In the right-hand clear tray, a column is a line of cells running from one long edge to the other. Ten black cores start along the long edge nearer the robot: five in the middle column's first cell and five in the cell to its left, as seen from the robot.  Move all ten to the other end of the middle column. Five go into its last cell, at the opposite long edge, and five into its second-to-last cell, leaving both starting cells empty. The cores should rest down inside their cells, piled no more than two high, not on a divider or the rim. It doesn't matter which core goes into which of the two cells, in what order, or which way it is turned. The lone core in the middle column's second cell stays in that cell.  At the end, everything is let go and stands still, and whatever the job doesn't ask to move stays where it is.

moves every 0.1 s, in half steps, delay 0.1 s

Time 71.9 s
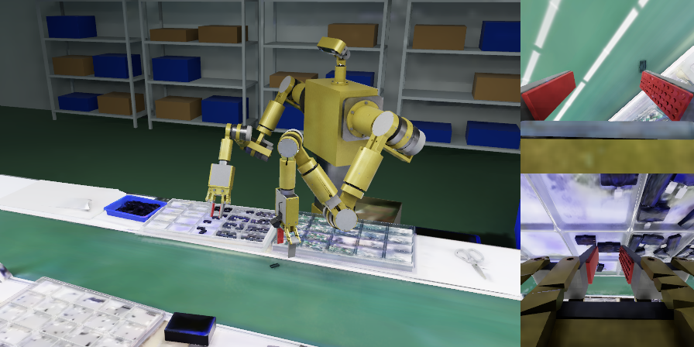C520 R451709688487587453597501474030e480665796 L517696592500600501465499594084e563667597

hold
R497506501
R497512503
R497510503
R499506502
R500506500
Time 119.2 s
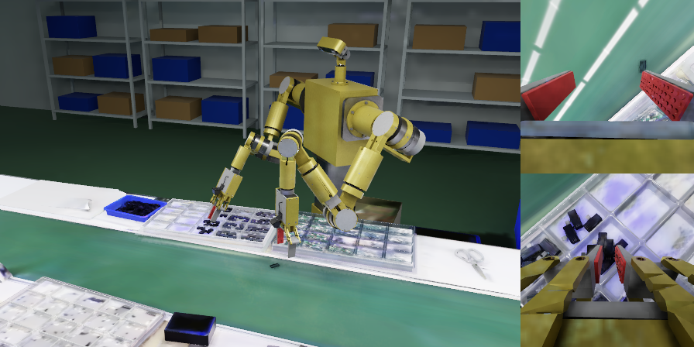C520 R447712689457587475450500587019e492665780 L517696592500600501465499594084e563667597

hold
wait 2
R500490500
R501480498
R501474498500500500508
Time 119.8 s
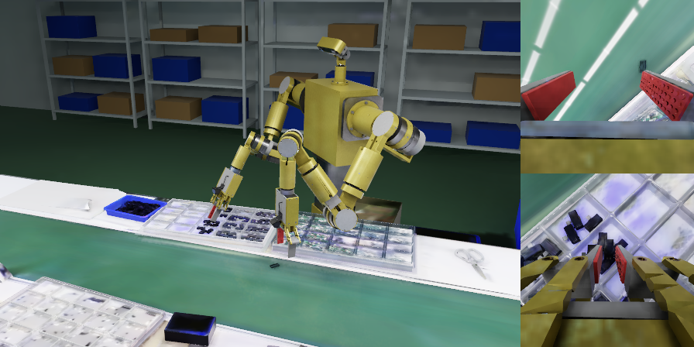C520 R447711689457587475450500587019e492665779 L517696592500600501465499594084e563667597

R500470500500500500508
R500482500500498500506
R501494498
hold
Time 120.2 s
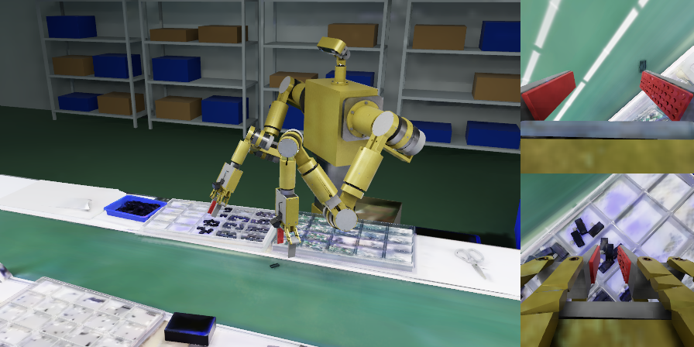C520 R447707688457587475449500586026e491663778 L517696592500600501465499594084e563667597

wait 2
R502502505500504500500e503500499
R507508522501514498500e507504498
R513512539501526496500e512508496
R519514552504536495500e517510494
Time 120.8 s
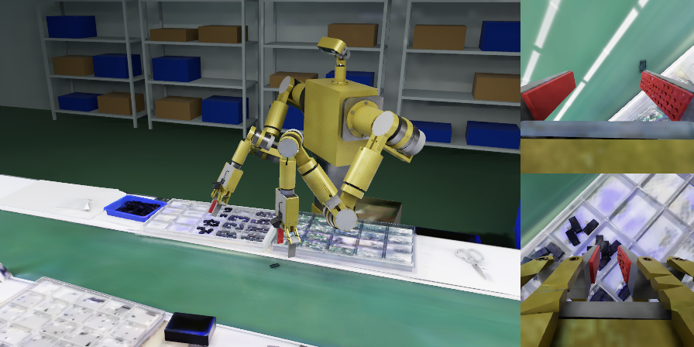C520 R448707692456587479457500590026e492664778 L517696592500600501465499594084e563667597

R523514562503542497500e523512491
R527512570501548498500e525516497
R532508574501550498500e526514495
R532502574502550501500e524512494
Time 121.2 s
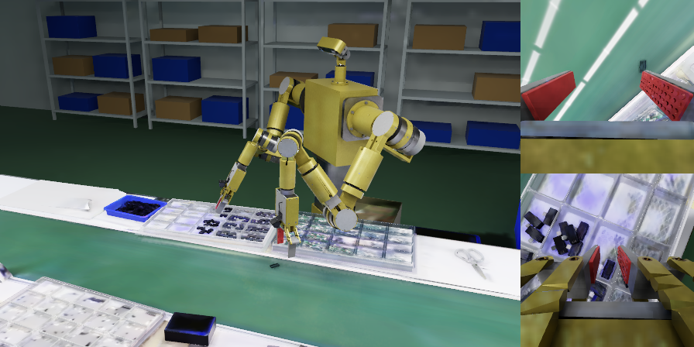C520 R453710707453588497491499600026e496667777 L517696592500600501465499594084e563667597

R529498569500546504500e523512496
R527496558500538504500e520512497
R522498543500530504500e516508498
R512498524499518504500e509504499
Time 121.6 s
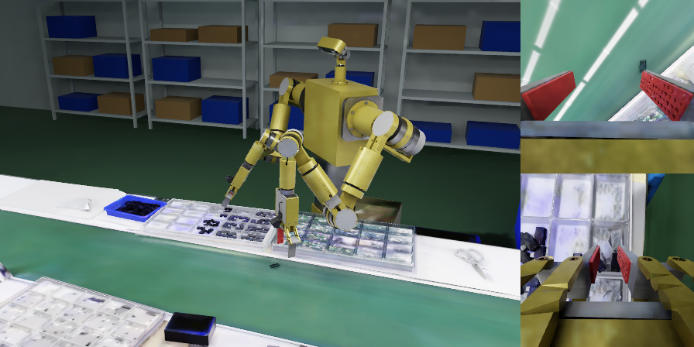C520 R459709721452587513524499597026e501669776 L517696592500600501465499594084e563667597

R506498507e504502501
R502500501
hold
hold
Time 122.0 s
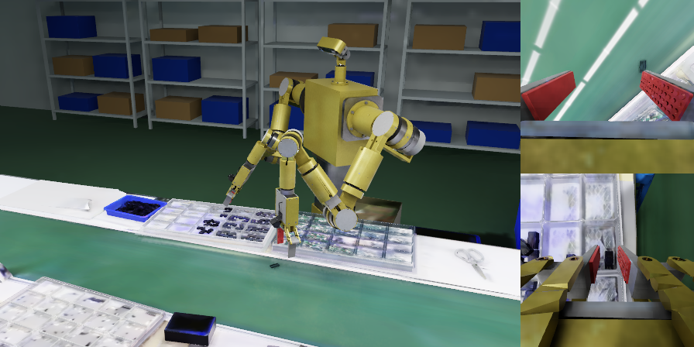C520 R460709723452586515529500596026e502669776 L517696592500600501465499594084e563667597

hold
R497512501500498500474
R497522503500498500474
R499518504500500500485
R499514502
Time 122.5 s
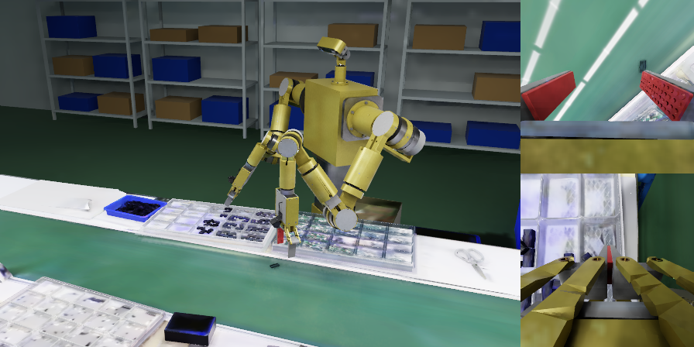C520 R460711723452587514528500596000e502670777 L517696592500600501465499594084e563667597

R500512500
R500506500
hold
R495500496e509500493
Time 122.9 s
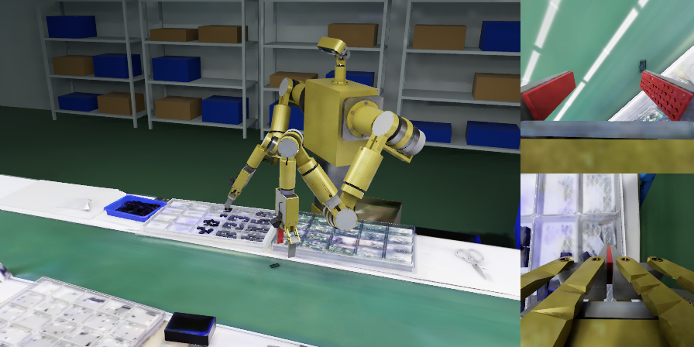C520 R460713723452587514528500596000e502671777 L517696592500600501465499594084e563667597

R490498492e508498490
R490498492
R490500492
R490500494
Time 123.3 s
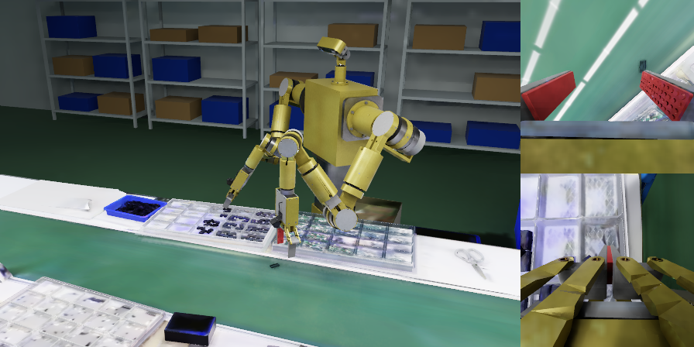C520 R458713722452586514529500596000e503671777 L517696592500600501465499594084e563667597

R489500496
R494492498
R501484503
R499490504500500500525
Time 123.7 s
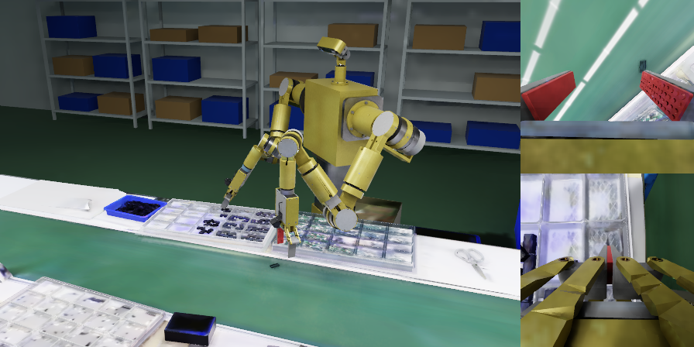C520 R456713722452586514529500596000e502670776 L517696592500600501465499594084e563667597

R495496502500500500525
R493498502500500500521
R495498502
R497498503
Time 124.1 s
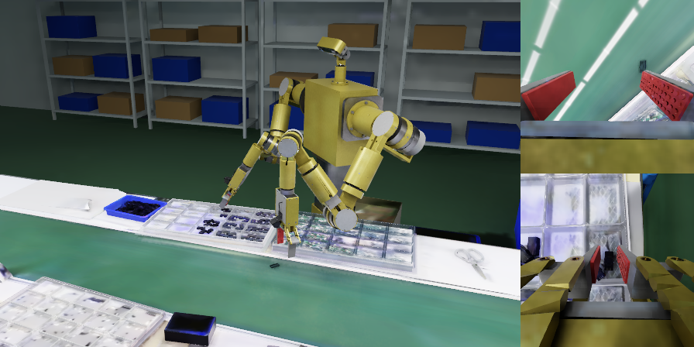C520 R456711722452586514529500596024e502669776 L517696592500600501465499594084e563667597

R496498500
R496498500
R497498503
R497500503
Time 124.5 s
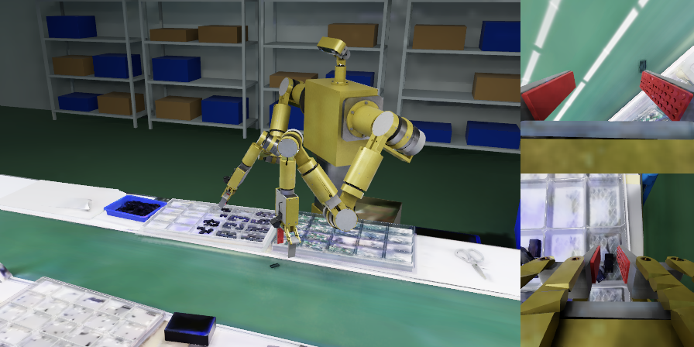C520 R455711722452586514529501596024e501669776 L517696592500600501465499594084e563667597

R498494499
R501488496
R501492496
hold
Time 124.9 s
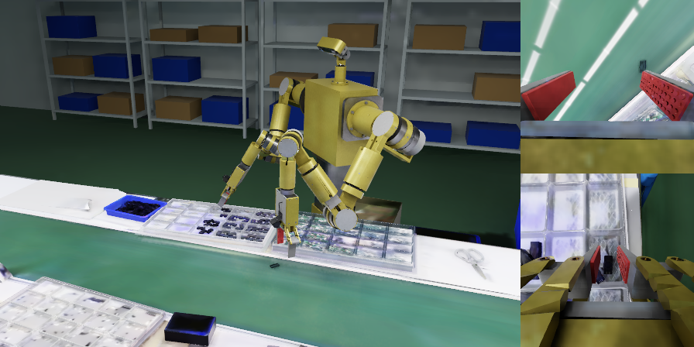C520 R454710722452586514529500596024e501669776 L517696592500600501465499594084e563667597

hold
hold
R499510502
R497520501
R498516499
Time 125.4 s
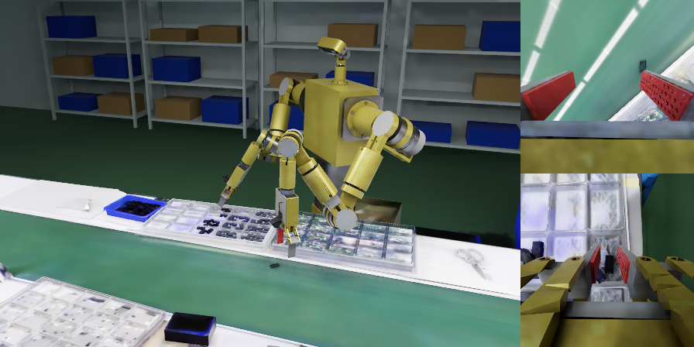C520 R454710722452586514528501596024e501669776 L517696592500600501465499594084e563667597

R500514500
R500514500
R499514502
R499508502500500500486
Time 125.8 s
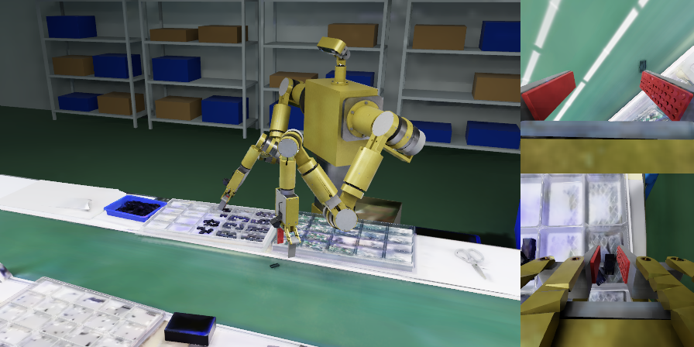C520 R454714722452587514528500596024e501670777 L517696592500600501465499594084e563667597

R500502500500500500486
R500500500500500500491
hold
hold
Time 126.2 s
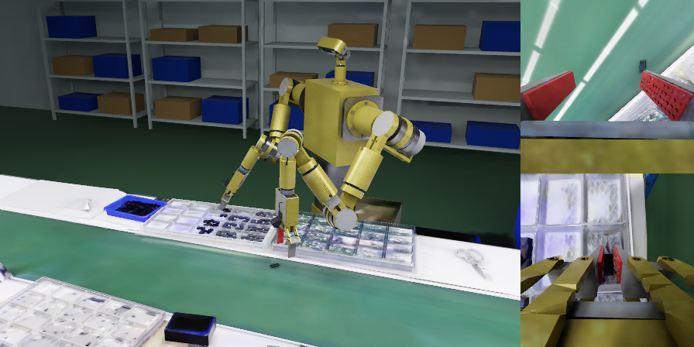C520 R454714722452587514528500596013e501670777 L517696592500600501465499594084e563667597

hold
R501490498
R503480499
R500454500
R500430500
R499424497
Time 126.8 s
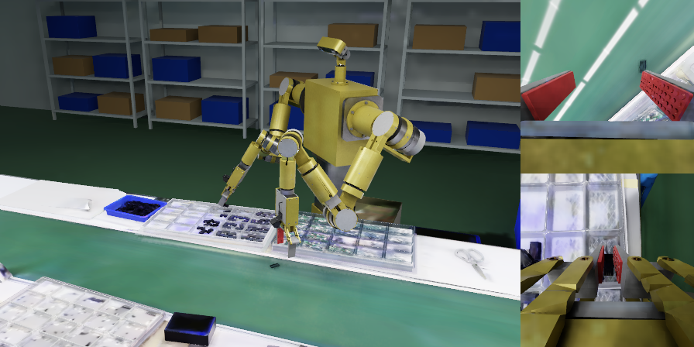C520 R454708723452587515529500596013e500668775 L517696592500600501465499594084e563667597

R497422497
R496454499
R496488499
hold
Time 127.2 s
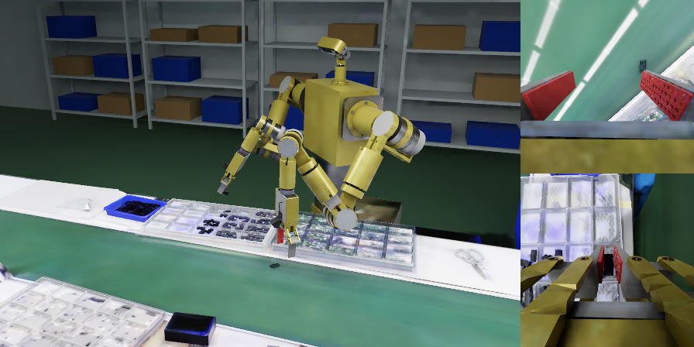C520 R454695722452586514528501596013e493660772 L517696592500600501465499594084e563667597

hold
R500464500
R500430500
R499454497
R496488499
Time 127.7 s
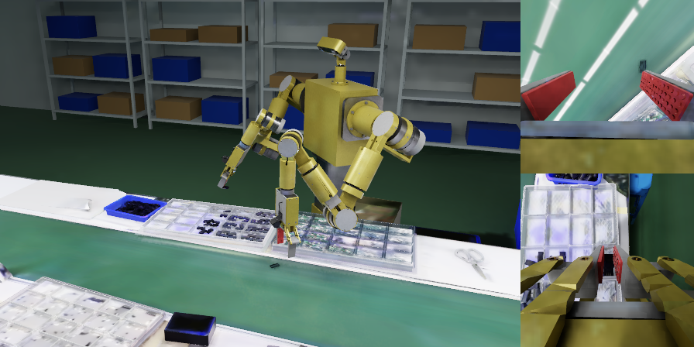C520 R454688722452587514529500596013e489655770 L517696592500600501465499594084e563667597

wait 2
R500502496500498500500e500500500
R496506488501492498500e497498501
R493512478504484495500e493494502
R491520469507476494500e490492503
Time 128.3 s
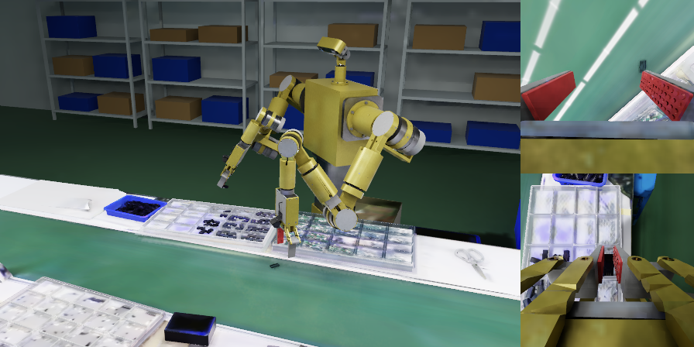C520 R454688720452587512524499597013e488654770 L517696592500600501465499594084e563667597

R488524459507470494500e487492506
R486530452505464491500e485490507
R484534447505460491500e482488508
R483536444505456491500e480486507
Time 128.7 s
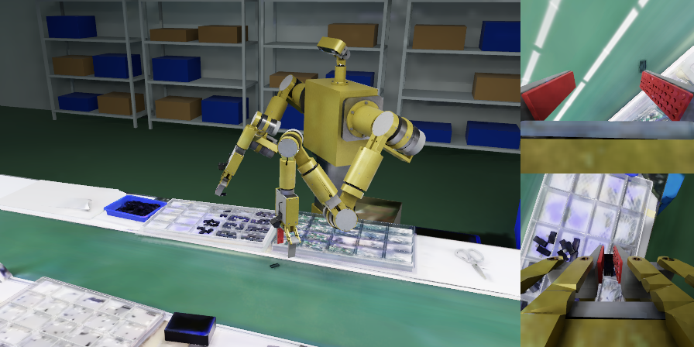C520 R452694710455589504498494600013e485651771 L517696592500600501465499594084e563667597

R483538442506454490500e480484507
R484538440505454491500e480480507
R482536440501452492500e477480509
R480534441499452491500e479480511
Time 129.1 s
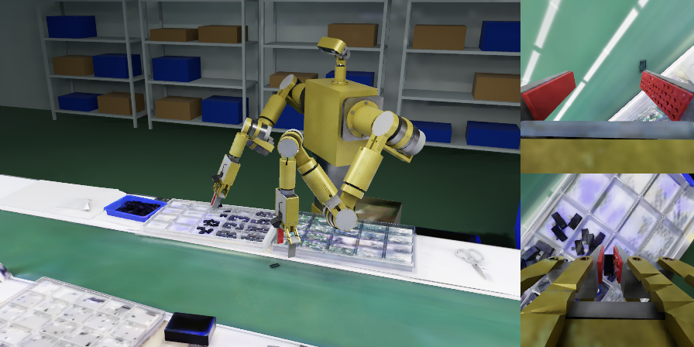C520 R449702696463593492461492592013e481648773 L517696592500600501465499594084e563667597

R479530443498454493500e479478509
R477524442495456496500e479478509
R474518445493458497500e479478509
R472512451491462501500e481480510
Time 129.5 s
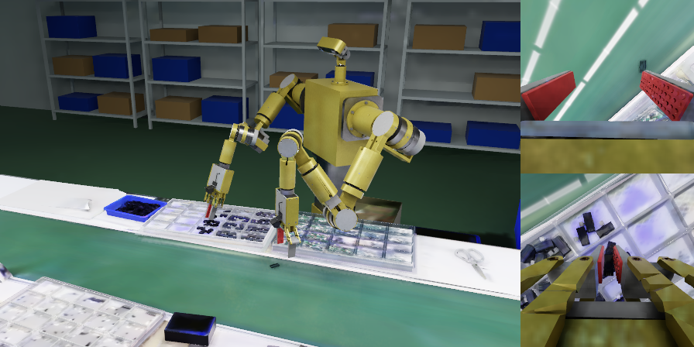C520 R445709682473594478430496571013e476643775 L517696592500600501465499594084e563667597

R468508456490466503500e481480510
R465502457489470502500e484480509
R465496463490474505500e486482508
R468492466489478506500e486484508
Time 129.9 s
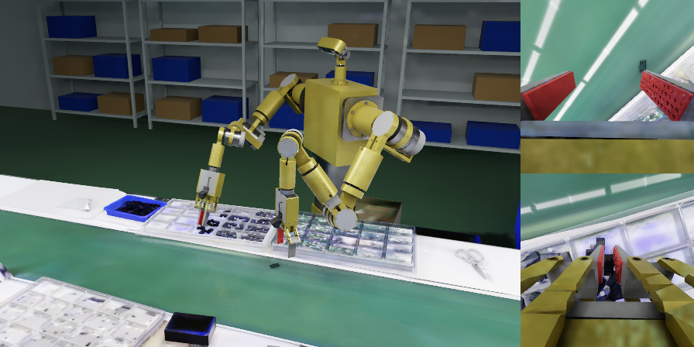C520 R438710672479591464413500550013e473639777 L517696592500600501465499594084e563667597

R469490473490482505500e488486508
R473490481492486505500e492488505
R480492486494492504500e494492504
R488496493497494503500e497494501
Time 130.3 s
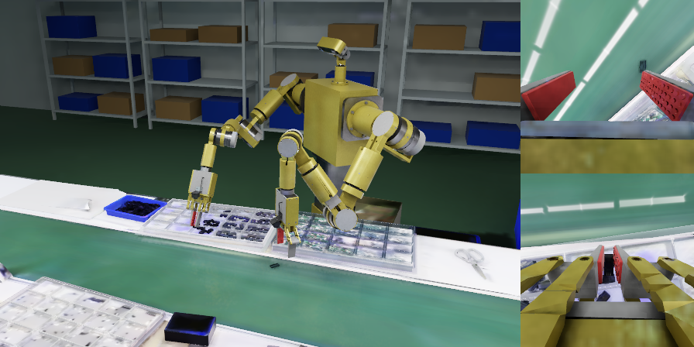C520 R432708666481587455408500538013e470636778 L517696592500600501465499594084e563667597

R496498499e500498500
hold
hold
hold
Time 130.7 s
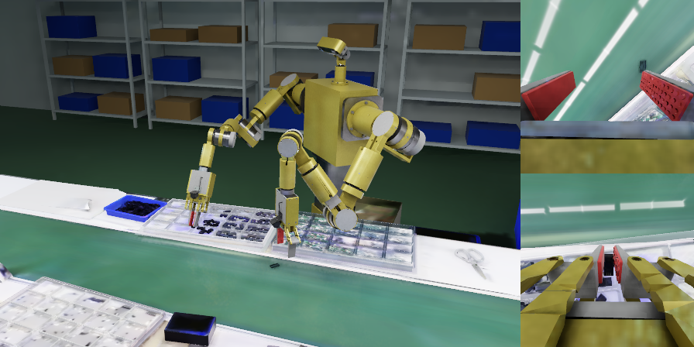C520 R431708666481587454407499537013e470636779 L517696592500600501465499594084e563667597

hold
R501506496
R505512493
R503516499
R503516499
R500512500
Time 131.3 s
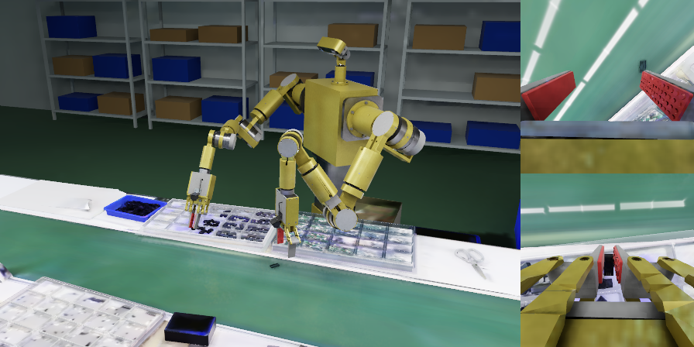C520 R431710665481587454407499537013e471637778 L517696592500600501465499594084e563667597

R500508500e508512495
R500504500500500500508e508510495
R503502499501500498508
R500500500500500500507
